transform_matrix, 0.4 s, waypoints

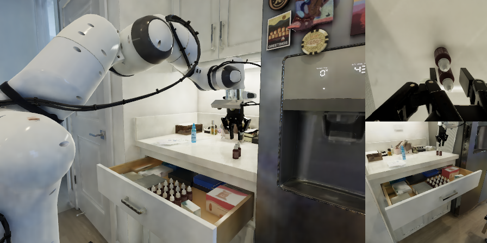R 709 -285 103, 8 -5 -100, 39 92 -1, 36. Camera -183 -369 278, 93 36 -12, 36 -93 0
matrix: -0.916 0.393 0.084 0.709 0.390 0.919 -0.048 -0.285 -0.096 -0.011 -0.995 0.103; gripper: 0.036

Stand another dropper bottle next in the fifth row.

matrix: -0.919 0.385 0.090 0.714 0.383 0.923 -0.040 -0.286 -0.098 -0.003 -0.995 0.066; gripper: 0.035
